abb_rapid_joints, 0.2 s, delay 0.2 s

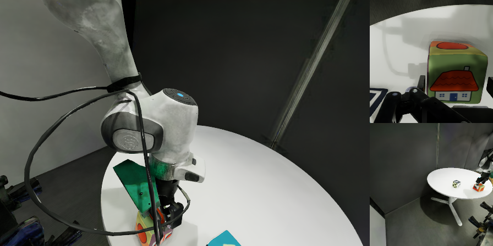R joints -20 28 -14 -133 18 159 -31, 414 -305 76, 0 -1 -100, 31 95 -1, 84. Camera 126 -474 524, 80 42 -43, 54 -82 20
MoveAbsJ [-19.7,27.6,-14.2,-132.9,18.4,159.1,-30.6], vmax, fine, tool0;
g_MoveTo 83.8;

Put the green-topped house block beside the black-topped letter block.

MoveAbsJ [-20.6,29.5,-13.1,-132.3,19.3,160.5,-31.3], vmax, fine, tool0;
